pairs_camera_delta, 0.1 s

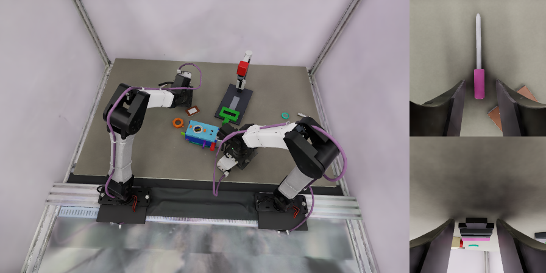R 184 64 951, 17 31 94, -70 -63 34, 56. L -103 -174 1070, 9 -26 96, 99 13 -6, 42. Camera 869, 2 -49 -87

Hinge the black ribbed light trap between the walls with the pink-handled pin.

R: grip=-1 | L: position x=-3 y=+3 z=+0 rotation rx=-0.9 ry=-0.4 rz=+0.1 grip=-1
